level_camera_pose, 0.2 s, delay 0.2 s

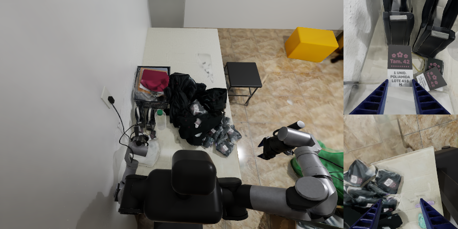R 531 937 212, 0 100 0, -29 0 -96, 60. L -245 1149 384, -11 78 62, 98 0 17, 40. Camera 1252, 0 90 44, 100 0 0
R633734303500600500471500404060 L439787346489578562598500517040

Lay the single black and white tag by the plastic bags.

L443791340496581558600503503028
